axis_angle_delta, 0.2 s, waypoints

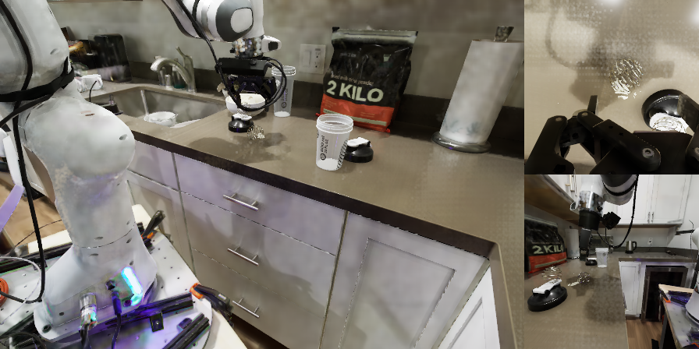R 493 163 109, 15 10 -98, -53 84 1, 88. Camera -22 -502 368, 55 66 -51, 77 -64 0

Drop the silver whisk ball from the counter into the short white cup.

position: 0.2 -0.4 -4.6; rotation: 0.40 -0.92 -0.02 2.2
